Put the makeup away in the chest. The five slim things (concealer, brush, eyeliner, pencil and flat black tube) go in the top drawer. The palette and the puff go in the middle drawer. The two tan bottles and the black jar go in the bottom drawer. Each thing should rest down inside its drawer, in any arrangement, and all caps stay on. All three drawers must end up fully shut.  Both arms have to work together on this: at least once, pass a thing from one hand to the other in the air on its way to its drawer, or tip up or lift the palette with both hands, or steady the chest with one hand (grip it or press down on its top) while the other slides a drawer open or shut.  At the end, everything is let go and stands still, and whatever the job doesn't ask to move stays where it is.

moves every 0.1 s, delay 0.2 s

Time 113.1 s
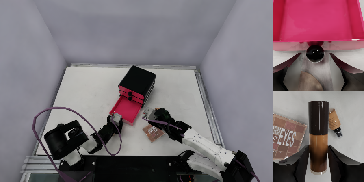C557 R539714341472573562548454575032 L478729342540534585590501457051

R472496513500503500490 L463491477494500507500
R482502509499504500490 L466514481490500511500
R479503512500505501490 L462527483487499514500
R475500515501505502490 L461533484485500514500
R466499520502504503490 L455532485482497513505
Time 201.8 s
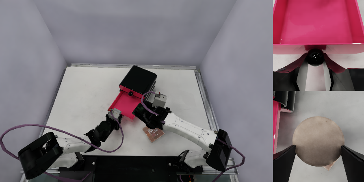C557 R533699340523567571595500469079 L480717345541529586590502457028

L495503496
L494505496
L495505496
L495506497
L496506498499499503500
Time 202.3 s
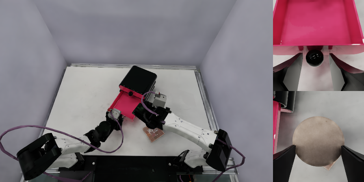C557 R533699340523567571595500469079 L480715345541528587590501457051

L497506498498499503500
L498504499
L498503499
hold
L501498501
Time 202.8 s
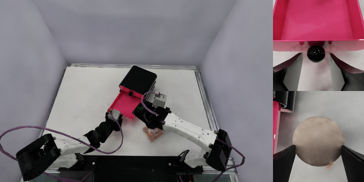C557 R533699340523567571595500469079 L479717344540530586590503457051

L501498501
L501498501
L501497501
L502497501
L501498501
L502498501
L502498501
L501498501
L501498501
L502498501
L502498501
L501498501
L501498501
L501498501
L501498501
L501498501
L501498501
L501498501
L501498501
L501498501
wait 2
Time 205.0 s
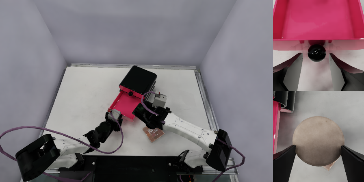C557 R533699340523567571595500469079 L479717344540531586590503457051

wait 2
R488490507 L494488488499503500500
R477479513499499500490 L488475476498506501500
R466478518499498501490 L479473470496511502500
R462480517499498502490 L474484469493515506500
R465490511498497501490 L470519480488518513500
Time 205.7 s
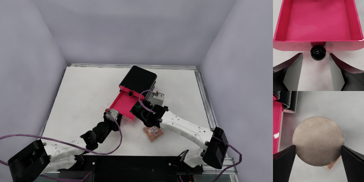C557 R529698342524567570595499469079 L477709342542526587590500457051

R465497508497497500490 L468544489485520518500
R462501506498496500490 L472556494485523518506
R459501505498496501490 L479553494486527513506
R458502505498496502490 L486550494489526509506
R458502506498497502490 L489551494491524506500
